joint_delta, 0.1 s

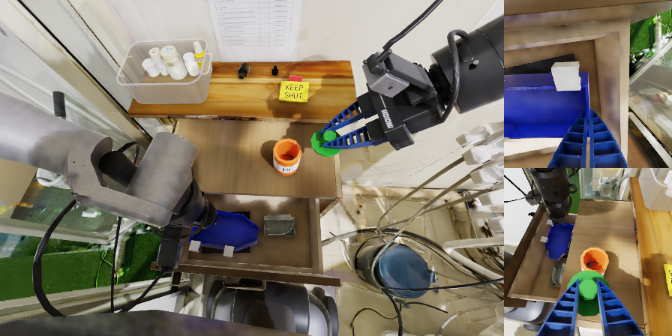R joints -71 -79 62 -98 41 -64 13, 351 -98 101, -12 76 -64, 99 16 0, 22. L joints -89 62 -104 -135 -109 -70 -4, 213 195 -93, -4 16 -99, 4 99 16, 3. Camera 135 -10 444, 39 13 -91, 10 -99 -9

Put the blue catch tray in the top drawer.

R500500500500500500500478 L552512514511463518515497
